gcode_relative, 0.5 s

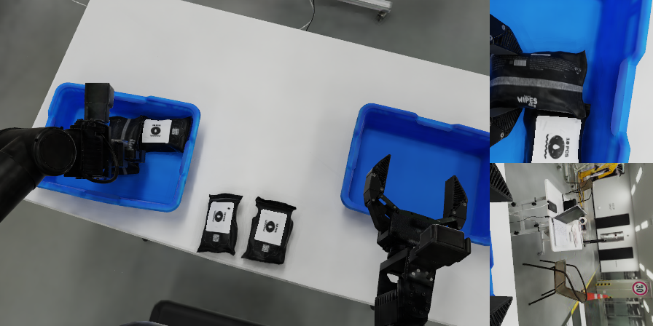R 452 -213 282, 98 -3 -18, -4 -99 -9, 103. L 402 341 17, 26 6 -96, 23 -97 0, 60. Camera 152 -1 1013, 29 8 -95, 25 -97 0

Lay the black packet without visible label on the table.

T2 G91 G1 X-2.6 Y-0.6 Z20.5 A-0.1 B0.1 C0.1 S19.3
